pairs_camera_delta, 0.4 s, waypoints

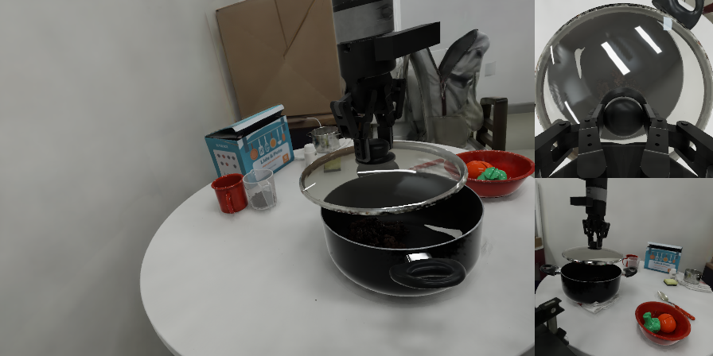R 165 -52 492, 22 89 39, -81 39 -43, 42. Camera 405, -21 -89 -40

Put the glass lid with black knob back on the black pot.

position x=+20 y=+1 z=-8 rotation rx=+0.3 ry=+1.4 rz=+0.6 grip=-40
